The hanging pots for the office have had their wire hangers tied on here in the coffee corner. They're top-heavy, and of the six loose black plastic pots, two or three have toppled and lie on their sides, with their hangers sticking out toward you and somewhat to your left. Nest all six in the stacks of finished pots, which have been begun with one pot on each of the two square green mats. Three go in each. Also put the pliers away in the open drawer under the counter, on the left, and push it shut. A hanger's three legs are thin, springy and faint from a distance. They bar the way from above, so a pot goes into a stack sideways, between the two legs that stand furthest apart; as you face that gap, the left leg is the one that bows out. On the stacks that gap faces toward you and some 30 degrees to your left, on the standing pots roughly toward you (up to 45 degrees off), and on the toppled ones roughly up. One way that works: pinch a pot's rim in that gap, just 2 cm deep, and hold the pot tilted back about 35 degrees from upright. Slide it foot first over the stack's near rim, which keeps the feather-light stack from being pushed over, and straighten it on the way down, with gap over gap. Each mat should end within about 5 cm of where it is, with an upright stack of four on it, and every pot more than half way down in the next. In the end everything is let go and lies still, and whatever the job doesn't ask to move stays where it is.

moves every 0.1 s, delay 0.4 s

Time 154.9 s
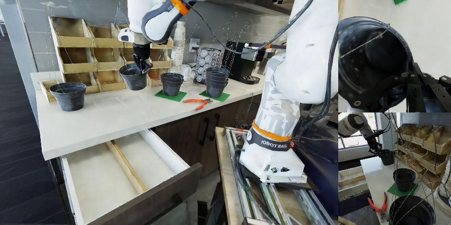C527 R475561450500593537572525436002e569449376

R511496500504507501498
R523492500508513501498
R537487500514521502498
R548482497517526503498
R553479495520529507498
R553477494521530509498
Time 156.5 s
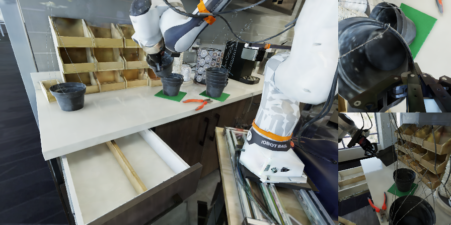C527 R498553457521566572511572431001e579446373

R509502499
R509502499
R508501499
R506500498
R504498498
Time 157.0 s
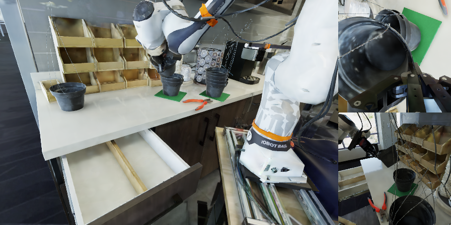C527 R501553460522564573507574433001e580446373

R502497498
R501497498
R500498498
hold
hold
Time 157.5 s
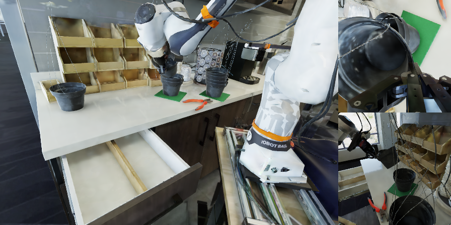C527 R503554460523564573507574433001e580446373

hold
hold
hold
R502502511
R505503522500500498498
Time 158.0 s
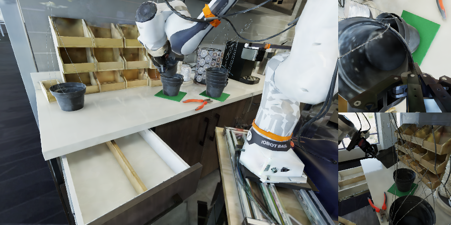C527 R503553459522564573507574433002e581446373

R507507530
R506512535499500497498
R504519532498499497498
R502524530498498497498
R500527528498498497498
R500529527498497496498
R501530529497497496498
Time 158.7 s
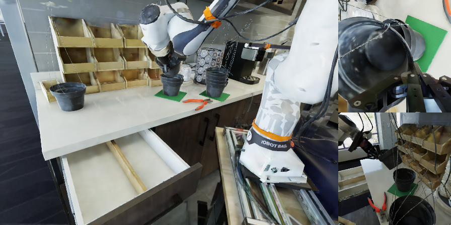C527 R508555468524563573508574433001e580446374

R502531531496496496498
R499524528492497498498
R496516523489499500498
R493509519486501502498
R493507514483502503498
